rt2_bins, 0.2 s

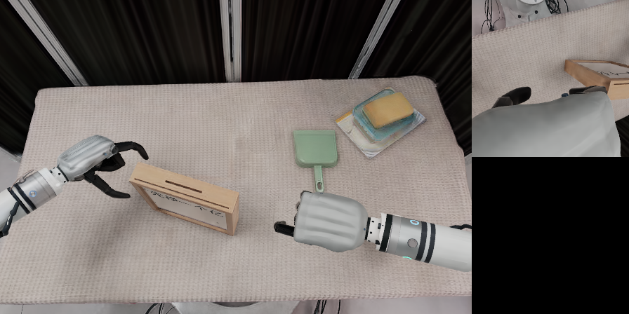R 333 -106 244, 7 27 -96, 23 93 28, 55, tips 7 87 129, 0 134 146, -7 86 89, -22 89 75, -39 89 66. L 453 225 194, -24 -73 -65, 95 -32 0, 80, tips -31 77 135, -25 145 147, -5 80 81, 14 85 86, 29 89 67. Camera 212 4 871, 39 1 -92, 0 -100 -1

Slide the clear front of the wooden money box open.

0 128 128 128 128 128 128 127 128 128 128 128 128 128 128 128 128 128 128 128 128 128 128 126 122 123 129 128 127 151 128 134 124 130 120 128 128 128 128 128 128 128 128 128 128
